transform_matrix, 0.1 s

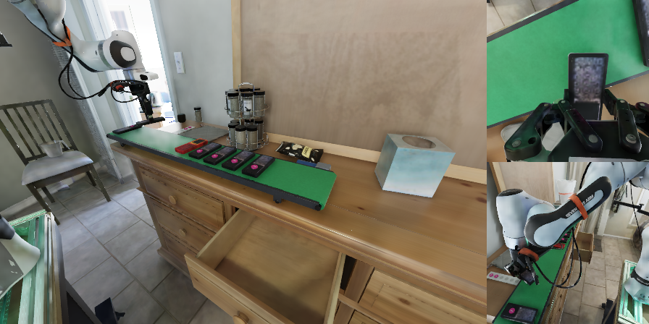R 528 352 104, 4 -1 -100, 14 99 0, 53. Camera 250 -611 335, 59 66 -47, 73 -68 -4
matrix: -0.990 0.135 0.040 0.528 0.135 0.991 -0.009 0.352 -0.041 -0.003 -0.999 0.104; gripper: 0.053

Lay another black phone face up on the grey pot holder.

matrix: -0.925 0.380 -0.005 0.569 0.379 0.925 0.003 0.335 0.006 0.001 -1.000 0.101; gripper: 0.013
